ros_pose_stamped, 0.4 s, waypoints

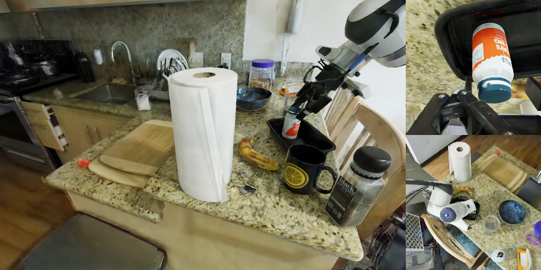R 547 -13 97, 35 41 -84, -75 66 1, 66. Camera 248 589 388, 69 -50 -52, -60 -80 -3
pose: {position: {x: 0.5465, y: -0.0134, z: 0.0974}, orientation: {x: -0.394, y: 0.875, z: 0.121, w: 0.253}}
gripper: {position: 0.0662}

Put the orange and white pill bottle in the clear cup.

pose: {position: {x: 0.5510, y: -0.0176, z: 0.1096}, orientation: {x: -0.389, y: 0.885, z: 0.104, w: 0.235}}
gripper: {position: 0.0658}
